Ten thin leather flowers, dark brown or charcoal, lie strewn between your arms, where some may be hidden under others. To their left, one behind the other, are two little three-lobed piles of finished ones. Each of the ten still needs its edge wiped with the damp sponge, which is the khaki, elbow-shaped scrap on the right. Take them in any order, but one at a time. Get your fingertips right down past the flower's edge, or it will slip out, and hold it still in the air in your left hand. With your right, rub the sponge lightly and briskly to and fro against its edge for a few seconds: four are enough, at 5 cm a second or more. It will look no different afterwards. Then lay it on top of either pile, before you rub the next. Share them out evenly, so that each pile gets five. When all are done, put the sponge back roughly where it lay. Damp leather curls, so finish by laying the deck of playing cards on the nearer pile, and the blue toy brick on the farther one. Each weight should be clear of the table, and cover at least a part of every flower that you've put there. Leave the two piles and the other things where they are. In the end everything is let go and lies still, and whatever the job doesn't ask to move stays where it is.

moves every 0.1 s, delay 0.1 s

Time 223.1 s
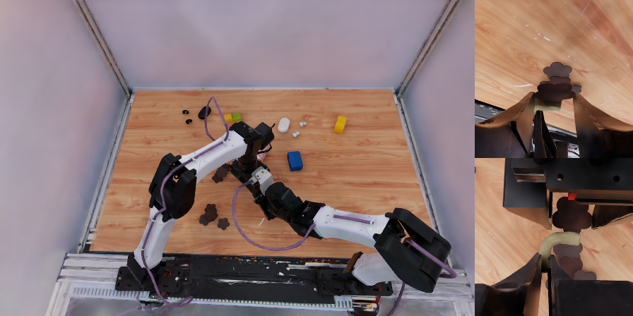C559 R506729346448561560574498567009 L504729359503600497575500567040

R505496510501503502492
R495496500501499502492
R488496492501496502492 L498500499
R486496490501495502492 L498500499
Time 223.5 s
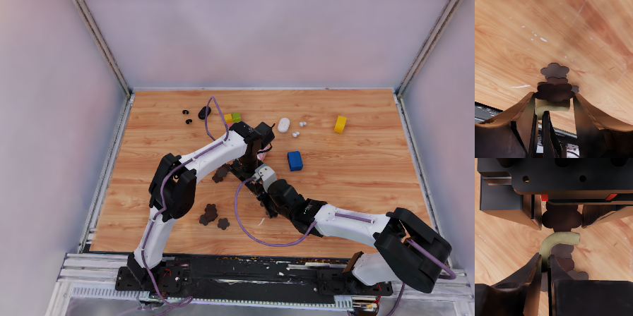C559 R507729348449561561576498565009 L504729359503600498575499567040

R487496491501495502492
R494497498500498502492
R501497505500501502492
R504497509500502502492
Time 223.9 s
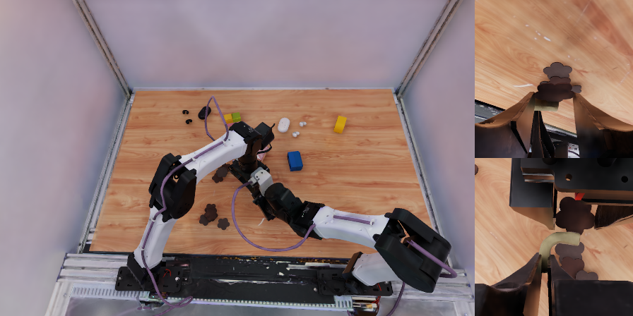C559 R505729346447561559574498567009 L504729359502600497575500567040

R505497510500503502492
R506496511500503502492
R507497512501504502492
R507497512501504502492
